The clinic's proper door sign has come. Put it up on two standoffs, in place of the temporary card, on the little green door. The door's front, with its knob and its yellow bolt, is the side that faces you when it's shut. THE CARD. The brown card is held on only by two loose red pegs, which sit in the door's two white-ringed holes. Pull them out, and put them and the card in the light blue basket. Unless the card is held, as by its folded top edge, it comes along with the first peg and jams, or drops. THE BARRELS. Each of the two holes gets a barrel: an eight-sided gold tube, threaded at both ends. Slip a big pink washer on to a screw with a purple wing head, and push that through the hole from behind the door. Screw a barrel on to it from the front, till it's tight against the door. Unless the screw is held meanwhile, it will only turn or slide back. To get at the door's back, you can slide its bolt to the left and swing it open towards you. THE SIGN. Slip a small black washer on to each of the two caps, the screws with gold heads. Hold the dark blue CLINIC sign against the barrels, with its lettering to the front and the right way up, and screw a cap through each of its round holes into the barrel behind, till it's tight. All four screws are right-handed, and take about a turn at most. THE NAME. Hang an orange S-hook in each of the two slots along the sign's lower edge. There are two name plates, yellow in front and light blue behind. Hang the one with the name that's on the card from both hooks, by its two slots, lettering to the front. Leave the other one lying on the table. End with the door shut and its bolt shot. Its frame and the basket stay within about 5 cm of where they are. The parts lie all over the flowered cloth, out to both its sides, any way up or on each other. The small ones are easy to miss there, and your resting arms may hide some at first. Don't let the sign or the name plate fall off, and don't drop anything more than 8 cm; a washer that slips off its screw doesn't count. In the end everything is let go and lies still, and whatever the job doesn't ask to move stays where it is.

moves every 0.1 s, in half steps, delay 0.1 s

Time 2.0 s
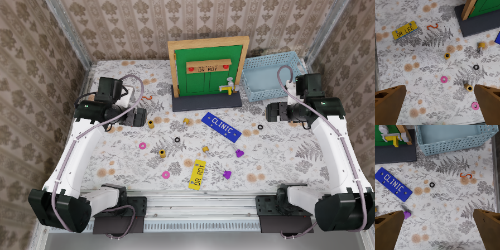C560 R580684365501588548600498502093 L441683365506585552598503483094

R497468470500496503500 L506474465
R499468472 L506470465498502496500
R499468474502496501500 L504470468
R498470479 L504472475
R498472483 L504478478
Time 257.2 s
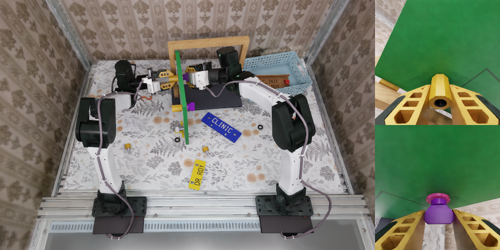C560 R493684410410534529492423563033 L481682408599499515509580441024

R496500499 L495494494595502513490
R496500499 L495494494596502514490
R496500499 L495496494599502514490
R500500500 L500500500500500500490
L500500500500500500490
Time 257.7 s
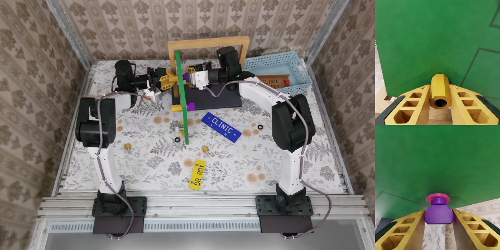C560 R493684410410534529492423564033 L481681408599500514503598480024

R501500498
R504500498
R505500496
R506500495
R506500495
R509500494
R509500494
R509500494500500500521 L500500500497500500521
R508500493500500500521 L500500500497500500521
R509500494500500500519 L500500500497500500519
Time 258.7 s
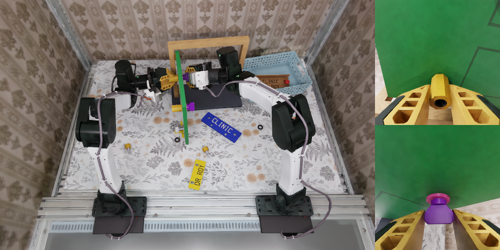C560 R493684410410534529492423564034 L481681408599500514503598481025

R512502494
R514502495
R512500497
R510492497
R507488498
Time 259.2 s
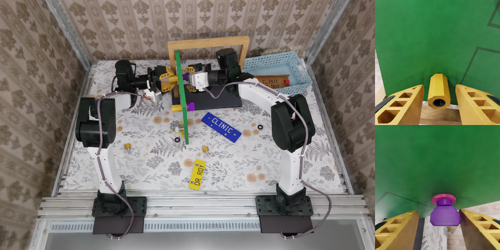C560 R492686409410534528491424564053 L481682408599500514503598479044

R507490498
R506496499
hold
R502506501
R502504501
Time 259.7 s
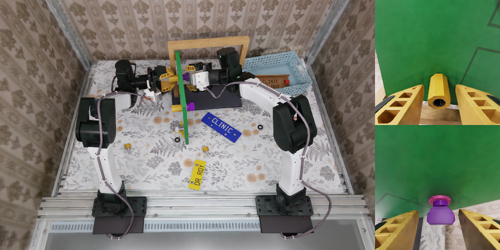C560 R493684408410533529492423563053 L481682408599500514503598479044

hold
hold
hold
R498504499
R498504499
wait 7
R528510506498502496495 L476500495496498499500
R556516512496504495495 L452504491491498498500
R576520515496506492500 L437508488487498500500
R582534514491512486500 L452518477474498498500
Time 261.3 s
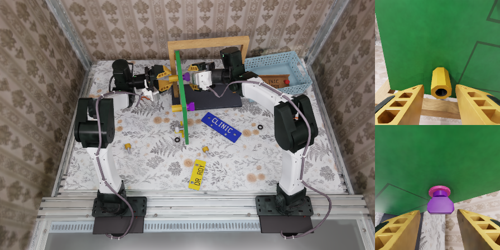C560 R498685411411535530492424564049 L477681409598500517503598480044

R575538506488516479500 L479532467461500499500
R556532499490514480500 L499538467460500497500
R558542499489518474500 L505544469454498498500
R567554500485522469500 L505548469448496499500
R564550501487522470500 L505544474453494500500
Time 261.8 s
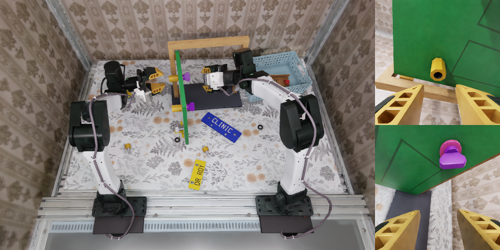C560 R511693413417545534490429570049 L471683407598503521505594467044

R570554497485524469500 L507548470450492500500
R573556492485524466500 L508554469447492501500
R563546492487520470500 L510552470452494501500
R571546488485520466500 L511552468449494502500
R578550483485518464500 L513556462446492502500
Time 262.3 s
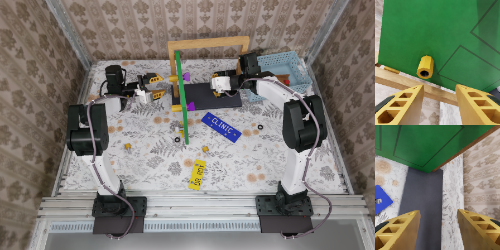C560 R521702413429560538487437576049 L470687404597508525506586449044

R569544481485516466500 L511552461452494501500
R575546476483516465500 L512556457450494503500
R580548470482516464500 L512558454448494503500
R573542469482514467500 L512554454453494503500
R579542461482514464500 L510554450450494503500
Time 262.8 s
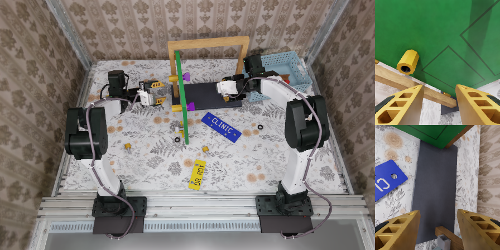C560 R534711410445575537483447583049 L471694400595517528508571430044

R582540456480512463500 L509556444448494503500
R574536458481510466500 L508552449453496503500
R579534451479510464500 L509554442450496503500
R583536445476508462500 L509558437448496503500
R575532446478506466500 L508552439452496504500
